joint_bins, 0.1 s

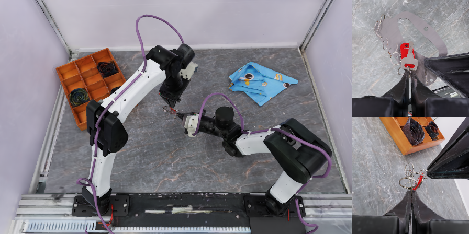R joints 39 96 32 57 -28 -42, 299 21 136, 37 92 -10, 75 -23 62, 2. L joints -38 121 124 -80 -1 -7, 329 46 170, 18 -11 -98, -51 -86 1, 1. Camera -164 2 955, 49 4 -87, 1 -100 -4

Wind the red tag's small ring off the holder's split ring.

128 129 126 130 128 128 0 127 129 126 129 127 126 0
